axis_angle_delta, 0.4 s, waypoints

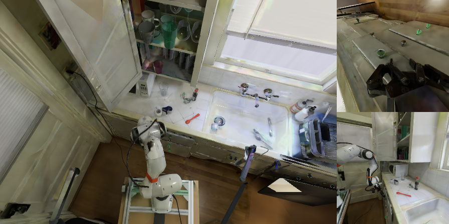R 489 10 -170, 31 -72 -62, 21 69 -69, 63. Camera -95 -33 1493, 45 -1 -89, 0 -100 1

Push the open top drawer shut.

position: 2.0 -0.4 0.1; rotation: 0.28 -0.10 0.95 0.9; gripper: 6.3
